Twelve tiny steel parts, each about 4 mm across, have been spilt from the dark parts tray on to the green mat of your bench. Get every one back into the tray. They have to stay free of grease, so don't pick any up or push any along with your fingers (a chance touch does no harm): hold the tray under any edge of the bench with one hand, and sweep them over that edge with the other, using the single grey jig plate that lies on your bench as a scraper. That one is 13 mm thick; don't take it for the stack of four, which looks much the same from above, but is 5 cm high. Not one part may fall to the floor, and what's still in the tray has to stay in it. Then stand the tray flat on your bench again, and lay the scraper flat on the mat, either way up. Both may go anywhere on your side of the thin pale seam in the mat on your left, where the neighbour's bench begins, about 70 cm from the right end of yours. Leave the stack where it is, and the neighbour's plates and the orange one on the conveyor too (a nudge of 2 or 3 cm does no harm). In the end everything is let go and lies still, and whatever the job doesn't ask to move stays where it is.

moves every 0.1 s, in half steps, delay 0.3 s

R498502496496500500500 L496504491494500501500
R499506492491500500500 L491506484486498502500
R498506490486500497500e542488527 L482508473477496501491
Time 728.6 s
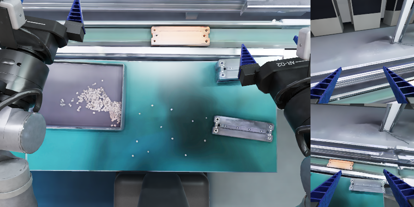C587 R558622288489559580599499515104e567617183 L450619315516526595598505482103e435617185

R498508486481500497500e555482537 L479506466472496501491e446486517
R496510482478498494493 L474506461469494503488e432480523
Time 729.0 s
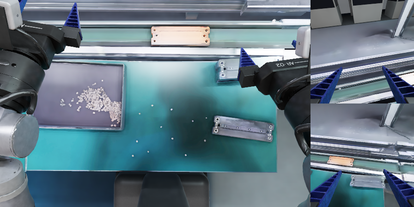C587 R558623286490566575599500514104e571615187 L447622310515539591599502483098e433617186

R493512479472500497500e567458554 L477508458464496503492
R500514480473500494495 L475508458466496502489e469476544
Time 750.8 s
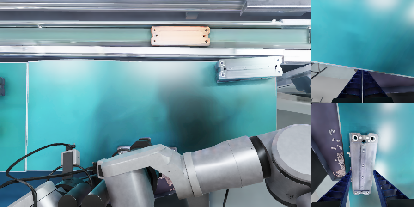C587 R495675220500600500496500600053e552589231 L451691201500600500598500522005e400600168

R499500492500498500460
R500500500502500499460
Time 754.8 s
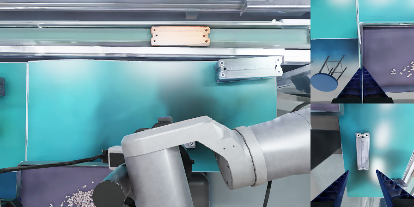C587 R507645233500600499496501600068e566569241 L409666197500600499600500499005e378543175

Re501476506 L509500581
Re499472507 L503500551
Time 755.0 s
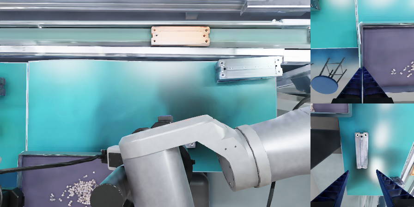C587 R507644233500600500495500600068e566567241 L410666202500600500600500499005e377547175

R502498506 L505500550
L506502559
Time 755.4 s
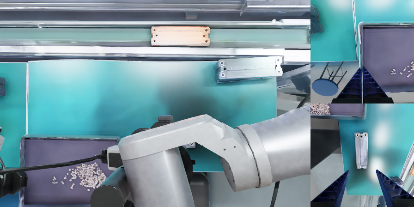C587 R507643233500600500495500600068e566564242 L411666214500600499600500499005e378557177

L506498548
Re500482504 L506500559
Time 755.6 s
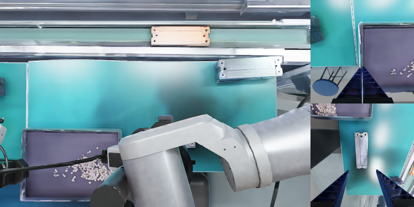C587 R507643233500600500495500600068e566564242 L412666222500600500600500499005e378561179

Re500482504 L509500575
L506506565
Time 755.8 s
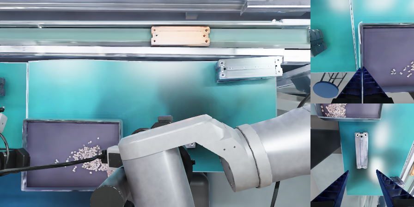C587 R507643233500600500495500600068e566564242 L412666225500600500600500499005e379564181

L507512556
L504524533
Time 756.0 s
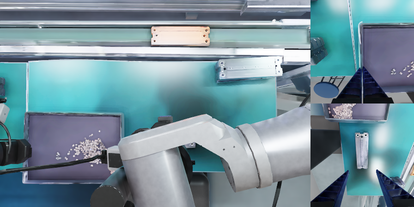C587 R507643233500600500495500600068e565562243 L413666231500600500600500499005e380568185

L501534513
L500528500
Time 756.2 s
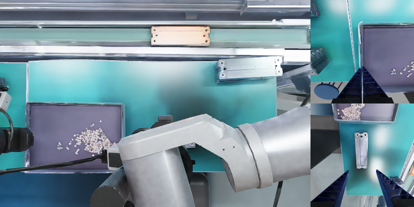C587 R507643233500600500495500600068e565562243 L414667239500600500600500499005e383573189

L501514502
L500506504
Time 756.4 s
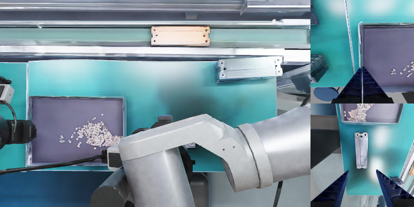C587 R507643233500600500495500600068e565562243 L414670240500600501600500499005e384575190

L499506503
L499504503500500500520
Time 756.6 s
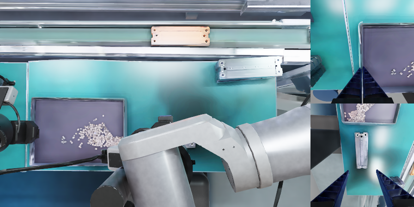C587 R507643233500600500495500600068e565562243 L414672240500600500600500499005e384577190

L499502503500500500520
L499500503500500500515
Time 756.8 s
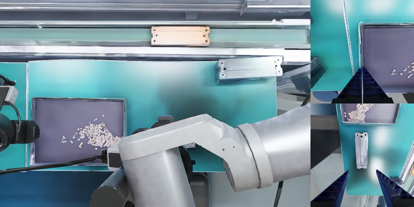C587 R507643233500600500495500600068e565562243 L414673240500600500600500499004e385577191

hold
hold
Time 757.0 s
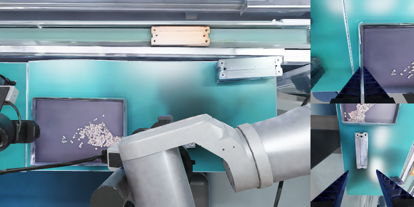C587 R507643233500600500495500600068e565561243 L414673240500600500600500499015e385578191

hold
hold
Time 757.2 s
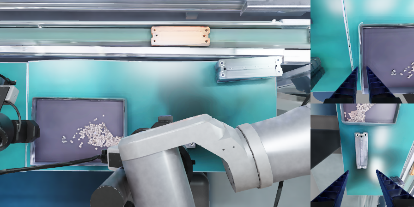C587 R507643233500600500495500600068e565561243 L414673240500600500600500499023e385578191

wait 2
L500482500
L500464500
L499442503
L500432500
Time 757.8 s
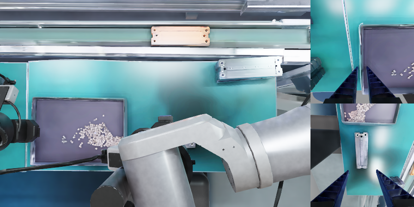C587 R507643233500600500495500600068e565561243 L414673240500600500600500499023e385577191

L498442501
L497452499e493482494
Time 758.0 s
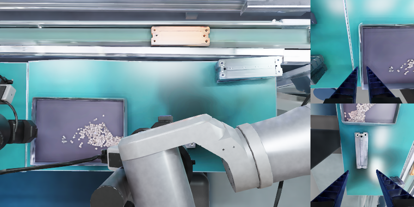C587 R507643233500600500495500600068e565561243 L415668240501600500600499499023e384575191

L497458499e494484496
L498462501
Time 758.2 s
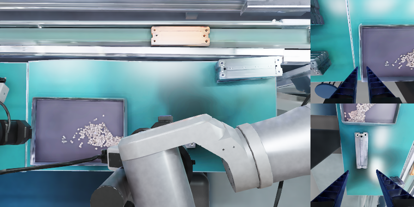C587 R507643233500600500495500600068e565561243 L415662240501600500600499499023e382571191

L497468499
L498474501
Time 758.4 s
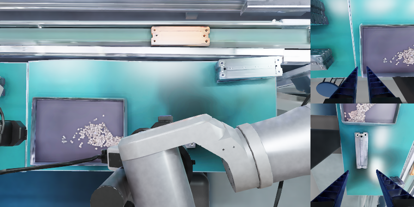C587 R507643233500600500495500600068e565561243 L415657240500600500600500499023e381569190

L497486499
L497488499
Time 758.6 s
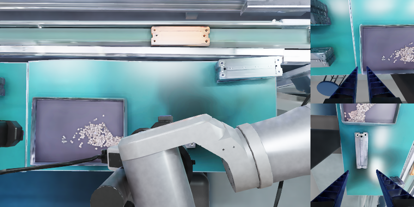C587 R507643233500600500495500600068e565561243 L415653240501600500600499499023e381567190

L499486498
L497486499
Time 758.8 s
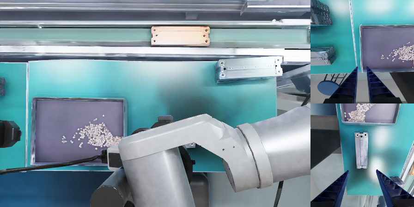C587 R507643233500600500495500600068e565561243 L415651241501600500600499499023e380565190

L497488499
L497486499
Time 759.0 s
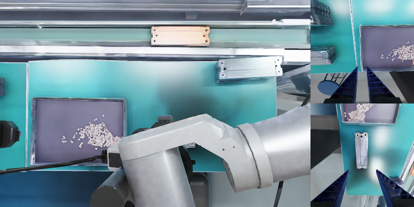C587 R507643233500600500495500600068e565561243 L415650240501600500600499499023e380564190

L499486498
L499490498
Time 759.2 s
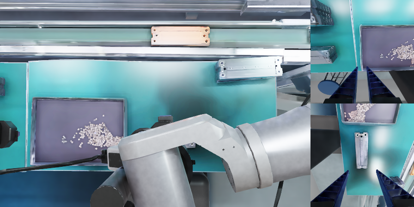C587 R507643233500600500495500600068e565561243 L415649241501600500600499499023e380564190

L497496499
hold
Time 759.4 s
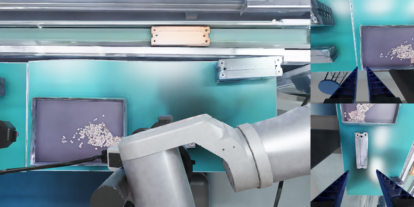C587 R507643233500600500495500600068e565561243 L415648240501600500600499499023e380563190

hold
hold
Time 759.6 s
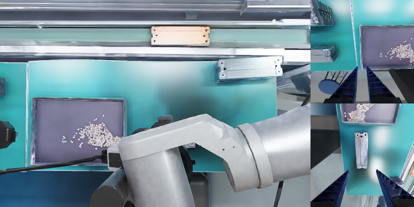C587 R507643233500600500495500600068e565561243 L415647240501600500600499499023e380562190

hold
hold
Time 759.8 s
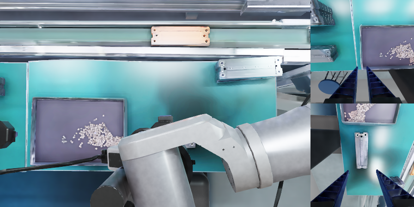C587 R507643233500600500495500600068e565561243 L415647240501600500600499499023e380562190

hold
hold
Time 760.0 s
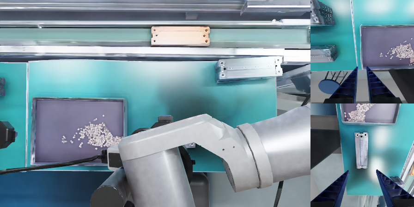C587 R507643233500600500495500600068e565561243 L414647240500600500600500499023e380562190

hold
hold
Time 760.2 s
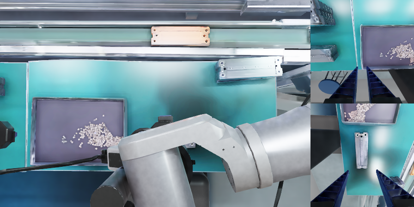C587 R507643233500600500495500600068e565561243 L414647240500600500600500499023e380562190

hold
hold
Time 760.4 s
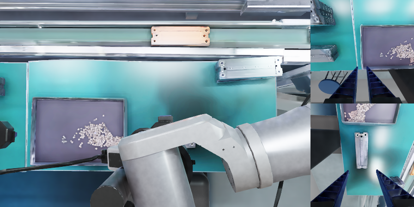C587 R507643233500600500495500600068e565561243 L414647240500600500600500499023e380562190

hold
hold
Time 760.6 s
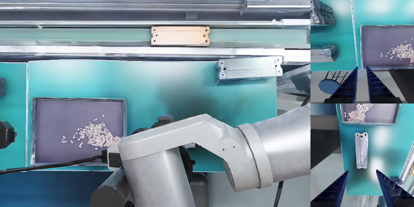C587 R507643233500600500495500600068e565561243 L414647240500600500600500499023e380562190

done
